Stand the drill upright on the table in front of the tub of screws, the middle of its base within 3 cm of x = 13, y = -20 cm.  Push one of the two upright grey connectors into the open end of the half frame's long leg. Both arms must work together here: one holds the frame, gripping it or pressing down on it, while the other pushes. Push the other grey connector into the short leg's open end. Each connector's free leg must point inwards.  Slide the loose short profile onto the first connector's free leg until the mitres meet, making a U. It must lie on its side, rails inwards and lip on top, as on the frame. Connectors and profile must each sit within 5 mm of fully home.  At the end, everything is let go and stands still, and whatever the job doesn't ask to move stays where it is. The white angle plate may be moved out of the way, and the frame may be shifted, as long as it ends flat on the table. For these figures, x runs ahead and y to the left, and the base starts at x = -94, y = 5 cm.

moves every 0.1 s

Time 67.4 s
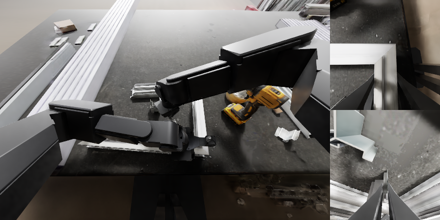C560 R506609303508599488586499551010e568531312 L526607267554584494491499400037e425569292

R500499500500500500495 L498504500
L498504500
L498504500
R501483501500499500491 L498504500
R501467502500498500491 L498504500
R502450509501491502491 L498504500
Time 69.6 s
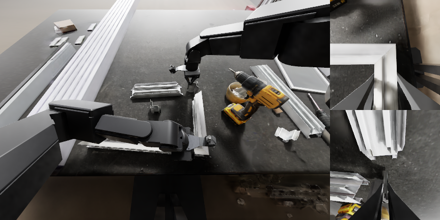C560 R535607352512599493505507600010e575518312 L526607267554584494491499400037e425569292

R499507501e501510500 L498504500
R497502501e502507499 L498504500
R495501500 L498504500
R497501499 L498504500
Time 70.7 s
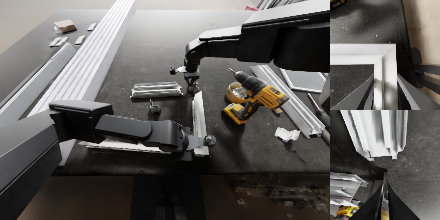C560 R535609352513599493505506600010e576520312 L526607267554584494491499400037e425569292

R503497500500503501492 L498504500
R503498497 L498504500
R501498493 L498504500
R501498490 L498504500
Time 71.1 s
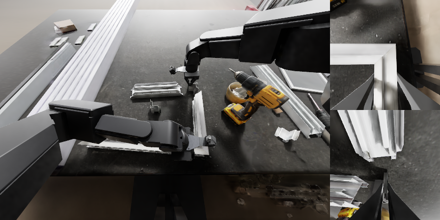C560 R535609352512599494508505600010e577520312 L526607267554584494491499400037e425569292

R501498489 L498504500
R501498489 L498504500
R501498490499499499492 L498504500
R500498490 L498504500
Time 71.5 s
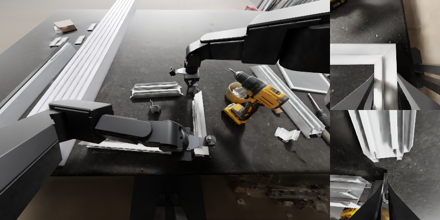C560 R534609349511599494508505600010e579520311 L526607267554584494491499400037e425569292

R500498490 L498504500
R501498491 L498504500
R501498494 L498504500
R500500500500500500492 L498504500
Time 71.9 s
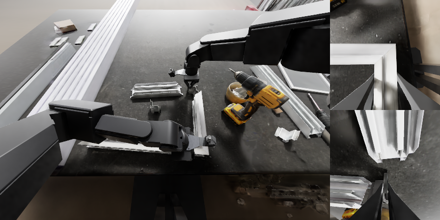C560 R534609347511599494508505600010e580520311 L526607267554584494491499400037e425569292

R500500500 L498504500
L498504500
L498504500
R502498501499500500492 L498504500
R502496503 L498504500
R504495503498500500492 L498504500
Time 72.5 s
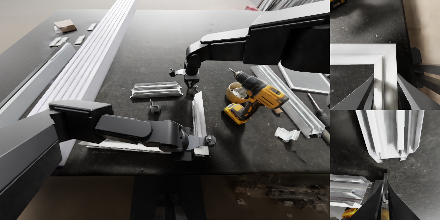C560 R534609347510599492507507599010e580520311 L526607267554584494491499400037e425569292

R505495503 L498504500
R505495502501502499492 L498504500
R503496498 L498504500
R502496494 L498504500
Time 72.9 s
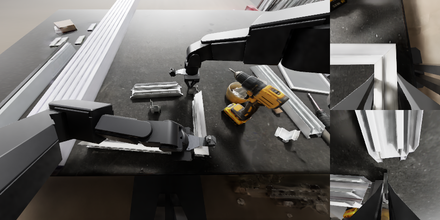C560 R534609346510599492509507599010e580520311 L526607267554584494491499400037e425569292

R503496494 L498504500
R504496497 L498504500
R503496499 L498504500
R503496500 L498504500
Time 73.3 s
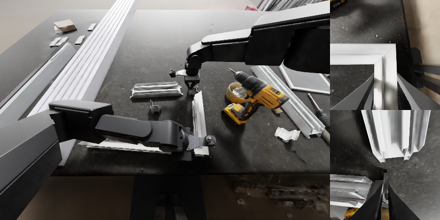C560 R534609345510599492508508599010e582520311 L526607267554584494491499400037e425569292

R503496501 L498504500
R503496501 L498504500
R502498501 L498504500
R502499500 L498504500
L498504500
R504500499501500498492 L498504500
R506500498502501497492 L498504500
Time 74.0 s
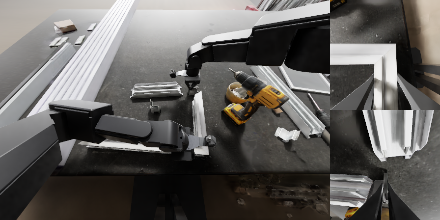C560 R535609344511599492509507599009e582520310 L526607267554584494491499400037e425569292

R506500496501500497492 L498504500
R505500495501499497492 L498504500
R503500494 L498504500
R502500492 L498504500
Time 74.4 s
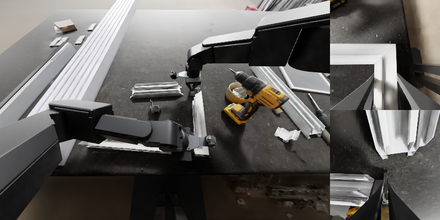C560 R536609343514599493510505599009e583519310 L526607267554584494491499400037e425569292

R501500493 L498504500
R501500493501499499492 L498504500
R500500492 L498504500
R500500493 L498504500
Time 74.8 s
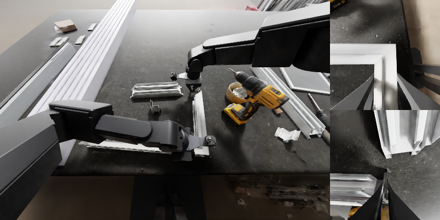C560 R536608341514599494510504599009e585519309 L526607267555583494491499400037e425569292

R500500497 L498504500
L498504500
L498504500
L498504500
L498504500
L498504500
L498504500
R498499499501500501492 L498504500
R496498499502500503492 L498504500
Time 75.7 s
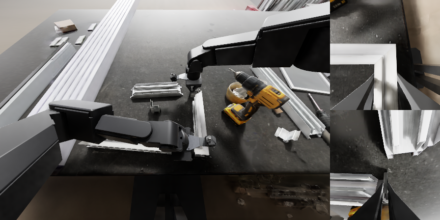C560 R536608340514599495509503600009e585519309 L526607267555583494491499400037e425569291

R495498496502500503492 L498504500
R495497494502500503492 L498504500
R495496493 L498504500
R495496491 L498504500
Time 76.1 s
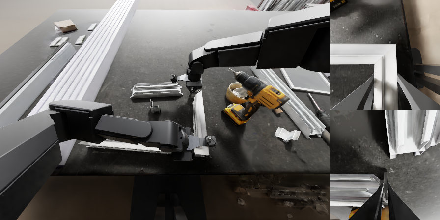C560 R536608338513599498509501600009e588518309 L526607267555583494491499400037e425569291

R496497493 L498504500
R497497493499501501492 L498504500
R497497491 L498504500
R497497492 L498504500
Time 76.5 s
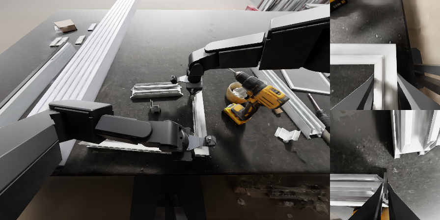C560 R536608336513599498509501600009e589518308 L526607267555583494491499400037e425569291

R498498492499501502492 L498504500
R498498492498501501492 L498504500
R498498493 L498504500
R497499494 L498504500
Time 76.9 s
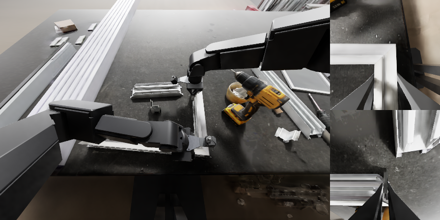C560 R536608335513599497511501599009e590518308 L526607266555583493490499400037e425569291

R497499494 L498504501
R497499494 L497504501
R497499494 L497504501
R497499494 L497504501
R496498494 L497504501
R497499494 L497503501
R496499494 L497504501
R499500497499500501492 L497504501
R501501501499500500492 L497504501
R500500500499500500514 L497504501
R500500500500500500509 L497504501
R500500500500500500506 L498503501
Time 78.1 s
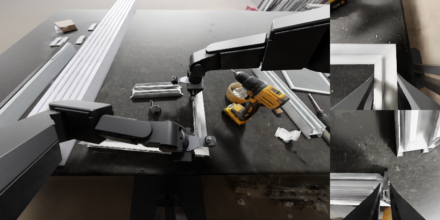C560 R537608334514599497510502599017e590518308 L526607266555583493490499400037e425569291

L498503501
L497504501
L498503501
R497495501 L498503501
R495491501 L497504501
R493482501 L499501501500500500490
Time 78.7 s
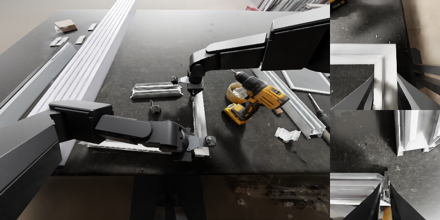C560 R537607334515599496512502599017e590517308 L526607266555583493490499400037e425569291

R490475500 L501499501
R487459501e497469500 L500499501501500500524
R487447503e497459498 L500499501501500500524
R495453500504498508540 L501487500500500499517
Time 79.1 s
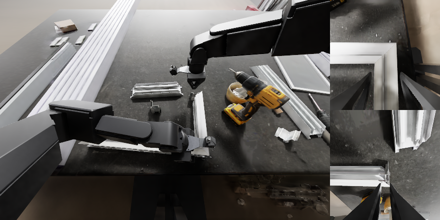C560 R534592335511599496511502599024e592508306 L526608267554584494490499400058e425569292

R500470490503498516540 L501473500
R509472480502499523529 L503455500
R509463479503499528510 L507439500502502495500
R506458477504498530500 L503450517502502494492
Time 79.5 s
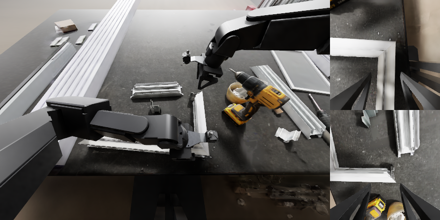C560 R536580328477597499509503600058e610505295 L523599267551586492493494400058e423566293

R506459478505499529500 L499468527501502494492
R505469484504499521500 L486485551500498499494
R504479490503499513500 L477492567498495501500
R498490495502499506500 L477492581500492502500
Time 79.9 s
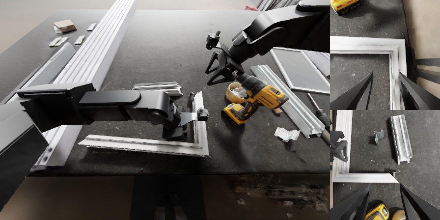C560 R539570323452588504509500600058e624505282 L517595281552584485491488401051e415555295

R497495497 L477491577498494502500
R497497498 L478490576498494501500e486477502
R497497500 L477490578499493501500e491481502
R497497500 L478490575497493501500
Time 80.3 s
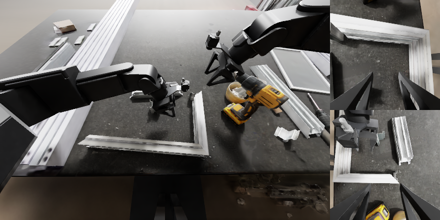C560 R539569322451587504508500600058e624505282 L508596305550584479494480402051e409547296

R497497500 L477489576498493502500
R498498500 L477487578498493501500
R499498500 L479487575497494500500
L484488574497494501500
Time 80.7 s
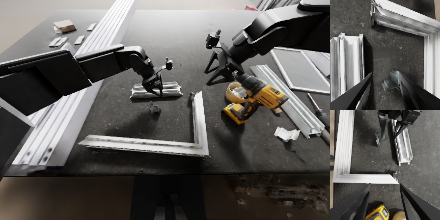C560 R538569322451587504508500600058e624505282 L495596331549584476500472404051e412541300

L487488572497495501500
L487496566498495501500
L487506560497494502500
L492507543497494501500
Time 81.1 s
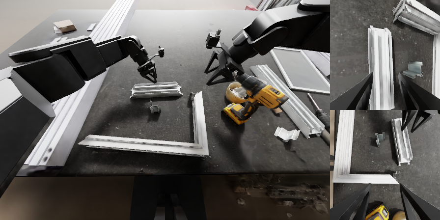C560 R538569322451587504508500600058e624505282 L488599352548583472504466406051e427538307

L499503533499495501500
L503492520
L507489513
L509485507
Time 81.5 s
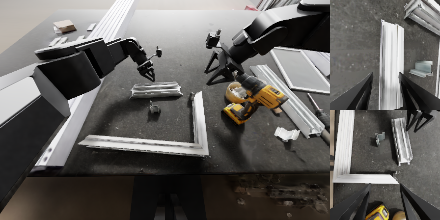C560 R538569322451587504508500600058e624505282 L485603357547583472508464407051e437538310

L511484505502502498500
L511484505502502498500
L511485506503501498500
L511488504502501499500
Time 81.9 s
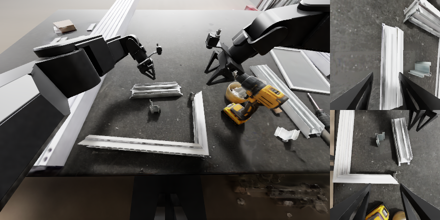C560 R538569322451587504508500600058e624505282 L486600358548584473509465407051e437537310

L507493500
L507496499
L505497499
L503497499
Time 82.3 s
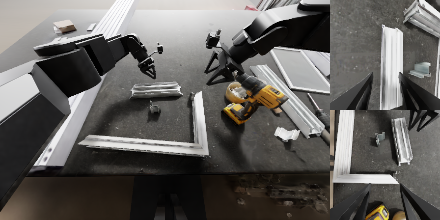C560 R538569322451587504508500600058e624505282 L487600358548584473508465407051e438537310

L502498499
hold
L498499501
L498499501
L498499501
L498499501
L498499501
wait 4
L499509498500501500500
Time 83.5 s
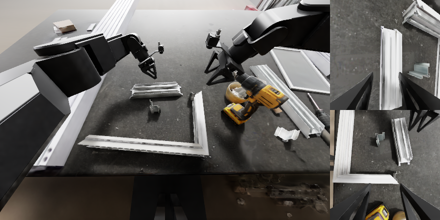C560 R538569322451587504508500600058e624505282 L488599358548583473506466406051e438537310

L500518495
L499529492
L502531488
L503532485497500500500
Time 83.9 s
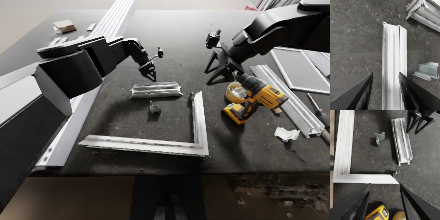C560 R538569322451587504508500600058e624505282 L487605357547584475507468406051e438538310

L503528486497501500500
L504519490
L504515493
L502513493
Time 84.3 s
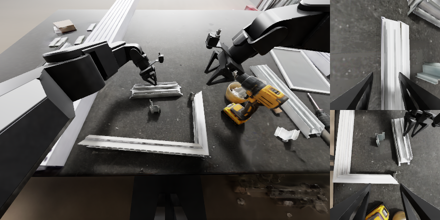C560 R538569322451587504508500600058e624505282 L487609356547584474506468406051e439540310

L502512493
L502511493498499500460
L502510493498500500460
L501510492498501500464
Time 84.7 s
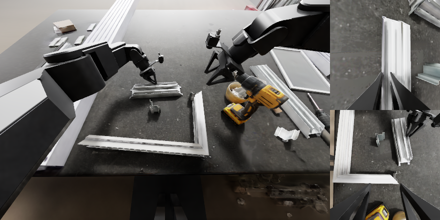C560 R538569322451587504508500600058e624505282 L487610356548584474507468406009e439541310

L500510493498500500485
L502508493
L502508493
L501509494
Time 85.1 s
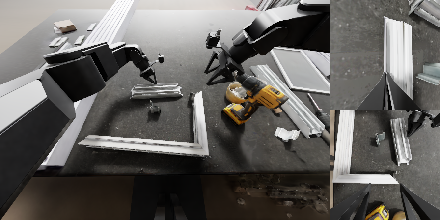C560 R538569322451587504508500600058e624505282 L487610356548584474506467406003e439541310

L500508494
L502508494
L502508494
L502508494
L502508494
L502508494
L502508494
L502508494
L500503497499500500498
L499497501500500500498
L500497501500500499540
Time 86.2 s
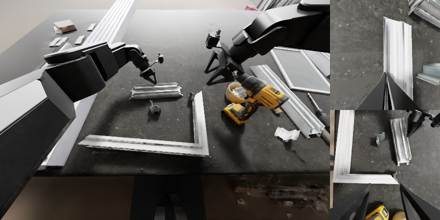C560 R538569322451587504508500600058e624505282 L487610356548584474506467406007e439541310

L499498501500500499540
L499499502500499500538
L500499502500499500517
L501498501500500500505
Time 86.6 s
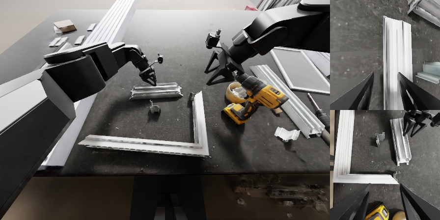C560 R538569322451587504508500600058e624505282 L487610356548584474506467406048e439541310

L501498501
L502498501
L502498501
L502497497
